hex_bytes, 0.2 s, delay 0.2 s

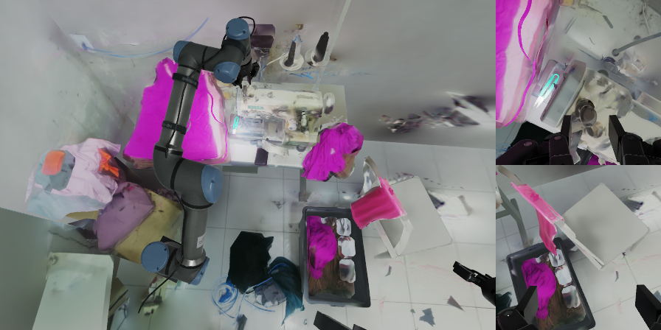R 709 915 -1, 18 88 44, 92 1 -40, 88. L -13 930 742, 6 99 11, 89 -10 44, 36. Camera 1325, 0 93 37, 100 0 0

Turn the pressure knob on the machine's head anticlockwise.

8008008008008008000007FE7FE91A84A7D3800952
